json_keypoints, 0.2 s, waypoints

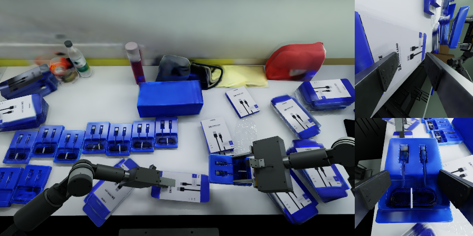R 411 -256 125, 5 68 -73, 100 -9 -1, 74. L 376 -15 55, -6 -84 -53, -4 -53 84, 41. Camera 259 -46 800, 47 0 -89, -1 -100 0
{"right": {"points": [405.1, -337.6, 212.4, 364.3, -251.4, 125.6, 458.3, -259.8, 124.4]}, "left": {"points": [383.7, 86.1, 119.3, 375.1, -31.2, 80.8, 377.6, 1.2, 29.5]}}

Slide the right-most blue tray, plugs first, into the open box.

{"right": {"points": [368.6, -353.6, 158.4, 325.3, -267.4, 70.9, 425.9, -277.4, 69.7]}, "left": {"points": [383.8, 86.1, 119.3, 375.1, -31.0, 80.5, 377.6, 1.0, 29.8]}}
